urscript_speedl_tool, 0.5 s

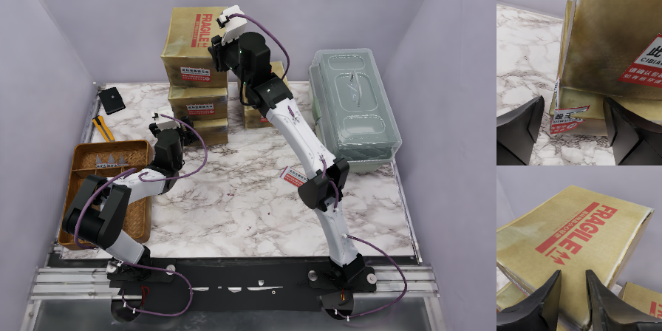R -85 589 666, -57 0 82, 82 -2 57, 25. L -221 842 580, -9 16 98, 97 -21 12, 64. Camera 982, 1 89 46, 100 -1 0

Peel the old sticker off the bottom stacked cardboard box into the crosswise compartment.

speedl(in_tool([0.000, 0.000, 0.000, 0.00, 0.00, -0.01]), a=5) # right
rq_move(174) # right
speedl(in_tool([0.000, -0.001, -0.001, 0.00, 0.00, 0.00]), a=5) # left
rq_move(56) # left
